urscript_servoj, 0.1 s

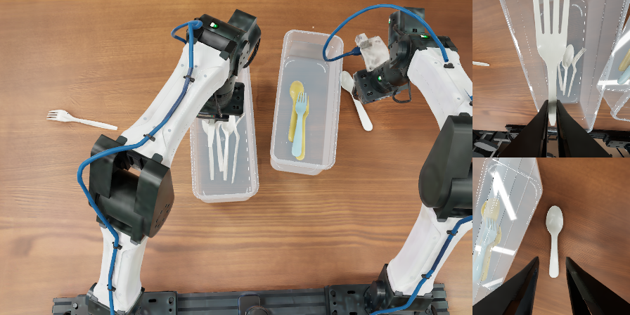R joints -4 121 92 -50 -7 -22, 444 -269 69, 19 10 -98, 31 -95 -4, 38. L joints -30 124 116 -86 -5 -23, 360 69 141, -4 10 -99, -10 -99 -9, 10. Camera 39 55 899, 30 -4 -95, -4 -100 3
servoj([-0.0698, 2.1141, 1.6009, -0.8662, -0.1145, -0.3812]) # right
rq_move(152) # right
servoj([-0.5227, 2.1655, 2.0291, -1.4923, -0.0823, -0.4001]) # left
rq_move(227) # left

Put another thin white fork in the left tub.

servoj([-0.0883, 2.1280, 1.5400, -0.8201, -0.1205, -0.4086]) # right
rq_move(151) # right
servoj([-0.5362, 2.1645, 2.0671, -1.5020, -0.0919, -0.4246]) # left
rq_move(255) # left
